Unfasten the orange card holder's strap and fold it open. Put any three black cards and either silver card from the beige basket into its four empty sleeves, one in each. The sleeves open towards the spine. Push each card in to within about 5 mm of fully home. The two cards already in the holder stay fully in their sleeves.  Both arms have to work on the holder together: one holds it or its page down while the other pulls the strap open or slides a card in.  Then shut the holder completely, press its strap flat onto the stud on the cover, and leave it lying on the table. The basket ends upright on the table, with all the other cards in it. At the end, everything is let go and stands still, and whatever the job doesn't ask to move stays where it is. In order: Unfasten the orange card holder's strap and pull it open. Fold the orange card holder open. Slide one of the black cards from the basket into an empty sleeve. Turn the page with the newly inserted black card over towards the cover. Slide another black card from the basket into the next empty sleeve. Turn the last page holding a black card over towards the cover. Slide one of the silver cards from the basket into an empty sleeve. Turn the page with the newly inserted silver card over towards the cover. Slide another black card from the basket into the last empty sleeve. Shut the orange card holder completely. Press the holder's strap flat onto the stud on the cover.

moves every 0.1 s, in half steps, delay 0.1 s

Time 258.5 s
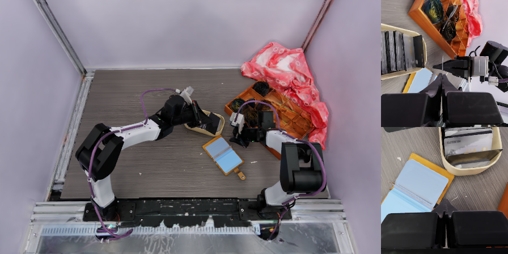C561 R538734363424556533541502591000 L518707372581538545552417478001

L501516497
L501516497
L501514497
L499514498
L499512498
L499508498
L499504498
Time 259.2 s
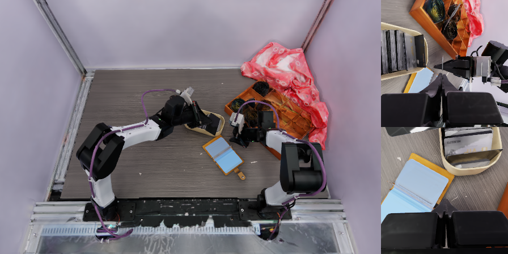C561 R538734363424556533541502591000 L518708372580539545552417479001

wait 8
L471494492499500503500
L444486484500502507500
L433480481500502507500
R500486504499498498540 L420460480504502507500
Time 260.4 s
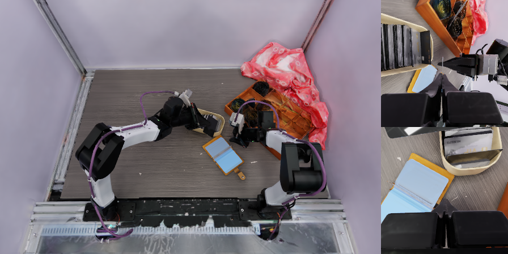C561 R538734363424556533541502591000 L512712371579544543555419483001

R498472508498496497540 L418448477509504506500
R498464511497496495540 L425462472507506507500
R496462531500494493512 L419478471504506509500
R493470540501492490508 L416488469503506512500
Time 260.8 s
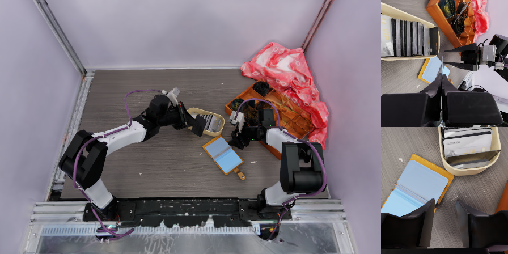C561 R538731364425557532541503591047 L501706370578544545557420481001

R491482537499492491500 L423496469500506512500
R489500538495492492500 L419492467503508512500
R488514536492492491500 L419488467505508511500
R488514536493492490500 L423492466502508511500
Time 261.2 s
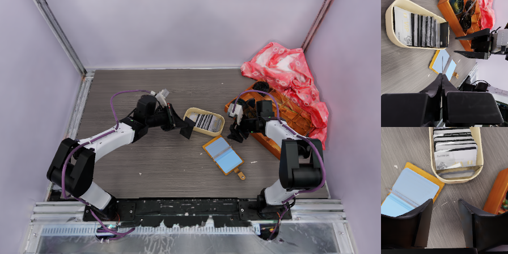C561 R537728370426559530539502592049 L488707367575549544561423481001

R483518537496492491500 L419494464502508511500
R482522531496492491500 L425494465502510511500
R482526528496492491500 L428500463500510512500
R488520522497494492500 L450498468501510509500
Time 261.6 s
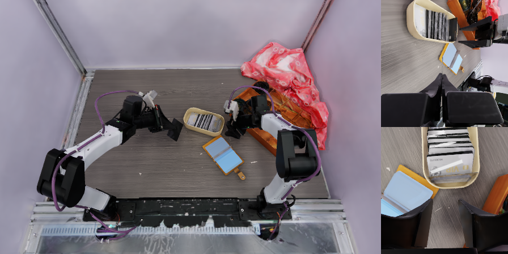C561 R535731374427563527537503593049 L476706365573552545564425481001

R494510516500494496500 L460498468500510507500
R496502512 L465500468499510506500
R496500512 L463500472500508504500
R497502509 L465496475500506504500
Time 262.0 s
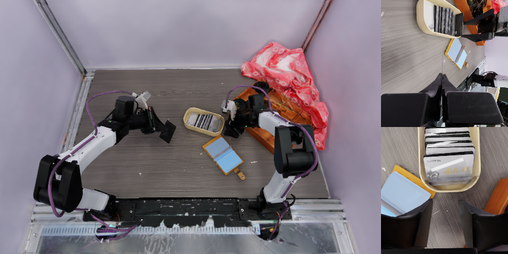C561 R534732375428564526536503593049 L470707363572554543566427481001

R497502509 L472494475502506503500
R497502507 L478492476502508503500
R497502502 L480494477502506503500
L480494480502506503500
